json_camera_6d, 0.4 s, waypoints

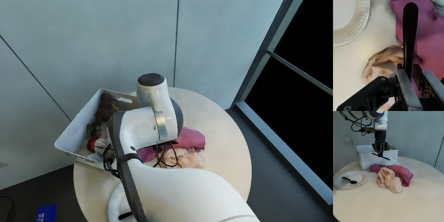R -47 137 653, -2 63 77, -16 -77 62, 20. Camera 768, 0 -63 -78
{"arm": {"position": [-0.047, 0.137, 0.653], "rotation": [-0.987, 0.107, -0.118, -0.157, -0.766, 0.624], "gripper": 0.020}}

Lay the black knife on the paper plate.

{"arm": {"position": [-0.110, 0.299, 0.603], "rotation": [-0.952, 0.238, -0.195, -0.308, -0.741, 0.596], "gripper": 0.000}}
